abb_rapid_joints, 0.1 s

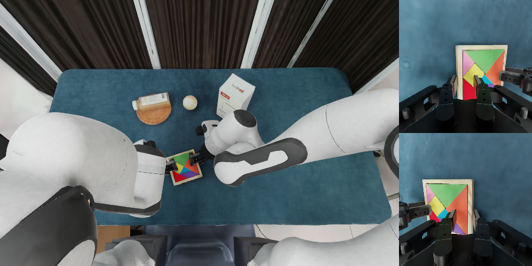R joints -40 40 57 -148 -28 167 -26, 356 22 28, -14 42 -90, 29 -85 -44, 29. L joints -15 7 -5 -161 -104 160 17, 320 126 27, 15 -42 -90, 30 -84 44, 29. Camera 123 11 856, 40 0 -92, 2 -100 0
T_ROB_R: MoveAbsJ [-40.1,39.6,56.5,-148.2,-28.3,166.8,-25.5], vmax, fine, tool0;
T_ROB_R: g_MoveTo 28.9;
T_ROB_L: MoveAbsJ [-15.1,7.0,-5.2,-160.6,-104.2,160.1,17.1], vmax, fine, tool0;
T_ROB_L: g_MoveTo 29.4;

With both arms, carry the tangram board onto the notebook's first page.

T_ROB_R: MoveAbsJ [-40.2,39.4,58.6,-148.5,-27.4,166.5,-24.6], vmax, fine, tool0;
T_ROB_R: g_MoveTo 28.8;
T_ROB_L: MoveAbsJ [-15.9,4.8,-6.3,-160.9,-101.2,160.2,12.4], vmax, fine, tool0;
T_ROB_L: g_MoveTo 29.2;
